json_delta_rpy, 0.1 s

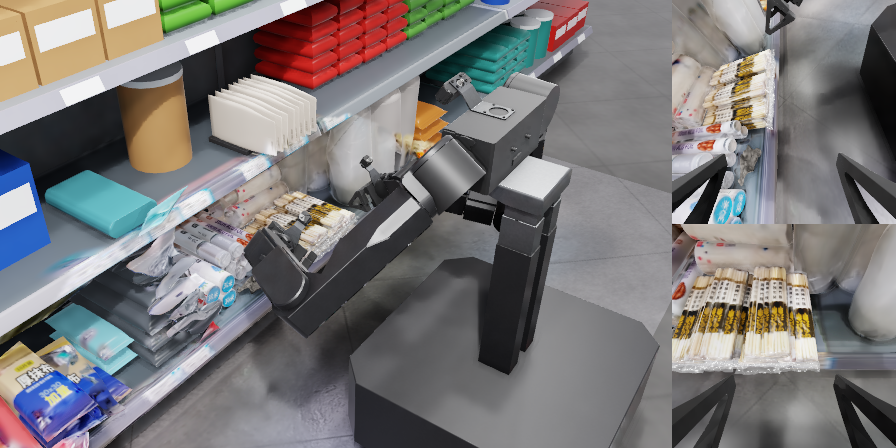R 575 -206 195, 80 1 -60, 0 -100 -1, 85. L 524 159 248, 20 -79 -57, -94 1 -34, 96. Base. Camera -410 1288 1325, 48 -67 -56, -81 -58 0

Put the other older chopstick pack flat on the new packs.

{"right": {"position": {"x": -1.2, "y": -1.1, "z": -0.9}, "rotation": {"roll": -0.1, "pitch": 0.1, "yaw": -0.1}, "grip": 0.86}}
